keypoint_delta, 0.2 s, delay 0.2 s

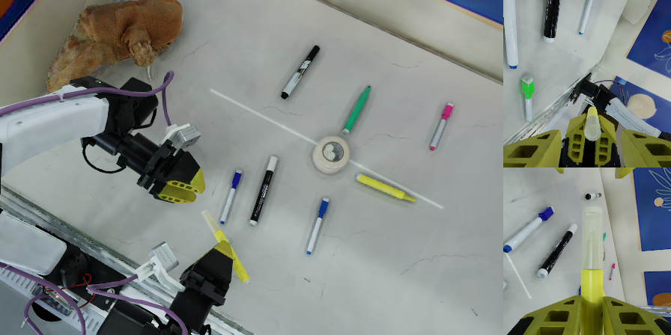R -48 648 48, 41 29 86, 37 -92 13, 14. L -97 641 142, 80 31 -52, 45 -87 17, 39. Camera 758, 0 96 28, 100 0 0

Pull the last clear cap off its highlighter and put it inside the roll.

R500500500506487502495513498 L500499500502495499498503496
